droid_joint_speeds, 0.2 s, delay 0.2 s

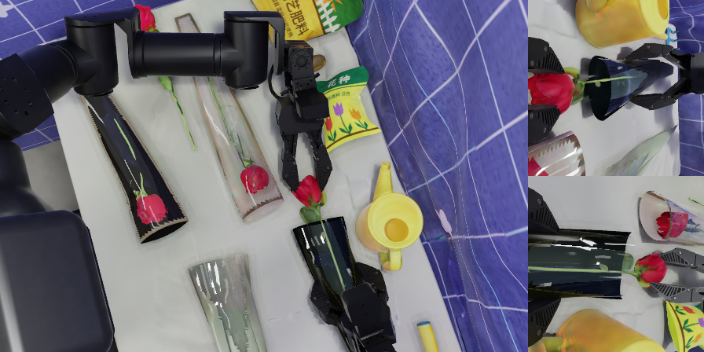R joints -17 -36 26 -106 10 29 80, 419 -92 17, -3 62 -78, 100 6 0, 76. L joints -25 34 -27 -83 4 6 -81, 420 85 27, -10 -81 -57, -99 12 1, 35. Camera 281 -66 1106, 6 18 -98, 95 -31 0

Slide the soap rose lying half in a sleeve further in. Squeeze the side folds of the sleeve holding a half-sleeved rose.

[-0.01, -0.01, -0.03, -0.07, -0.01, 0.07, 0.04, 0.48, 0.00, 0.00, 0.00, 0.00, 0.00, 0.00, 0.00, 0.77]
